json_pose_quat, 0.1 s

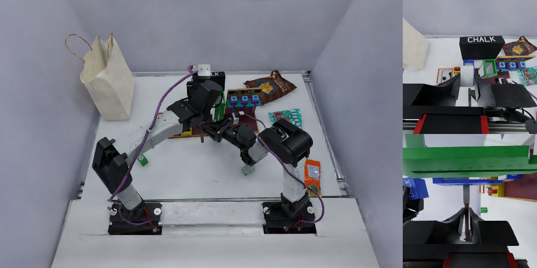R 330 27 138, 63 78 0, -1 0 -100, 12. L 381 45 280, 92 3 -40, 4 -100 0, 31. Camera -171 40 954, 49 0 -87, -1 -100 0
{"right": {"position": [0.330, 0.027, 0.138], "rotation": [0.666, -0.667, 0.240, -0.234], "gripper": 0.012}, "left": {"position": [0.381, 0.045, 0.280], "rotation": [0.009, -0.836, -0.016, -0.548], "gripper": 0.031}}

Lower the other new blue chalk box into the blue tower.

{"right": {"position": [0.329, 0.027, 0.138], "gripper": 0.000}, "left": {"position": [0.411, 0.037, 0.289], "rotation": [-0.009, -0.849, -0.026, -0.528], "gripper": 0.019}}
